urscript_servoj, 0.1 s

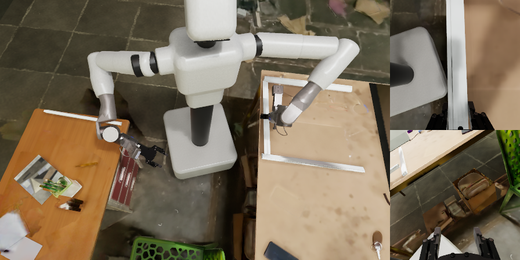R joints -55 46 28 -113 45 13 50, 273 -259 78, 50 75 -44, 65 -66 -39, 53. L joints -105 67 136 -122 12 -58 -73, 156 303 57, -42 14 -90, 31 95 1, 31. Camera 616 -180 1151, -39 9 -92, 22 98 0
servoj([-0.9630, 0.7979, 0.4859, -1.9784, 0.7829, 0.2240, 0.8696]) # right
rq_move(61) # right
servoj([-1.8271, 1.1754, 2.3699, -2.1218, 0.2051, -1.0121, -1.2797]) # left
rq_move(142) # left

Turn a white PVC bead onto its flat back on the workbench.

rq_move(60) # right
servoj([-1.8518, 1.2536, 2.4023, -2.1464, 0.1924, -1.0961, -1.3367]) # left
rq_move(255) # left
